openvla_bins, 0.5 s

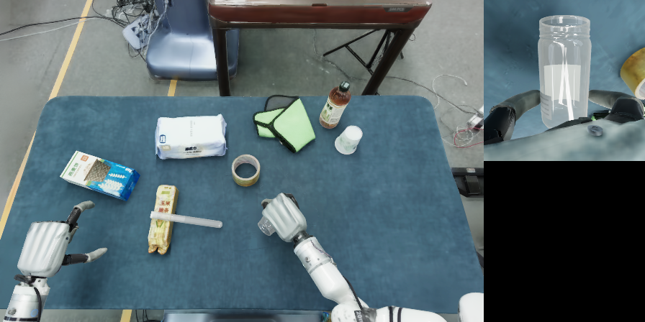R 116 140 820, 13 4 99, -73 -67 13, 54, tips -4 92 131, -11 138 145, -19 82 91, -37 86 78, -52 84 64. L -353 159 679, 40 -14 91, -24 -97 -4, 94, tips -39 68 141, -41 151 157, -7 82 92, 3 93 75, 22 93 73. Camera 895, -1 -40 -91

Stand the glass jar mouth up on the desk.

126 120 151 76 104 166 17 128 128 128 128 128 128 128 128 128 128 128 128 128 128 128 128 128 128 128 128 128 255 128 128 128 128 128 128 128 128 128 128 128 128 128 128 128
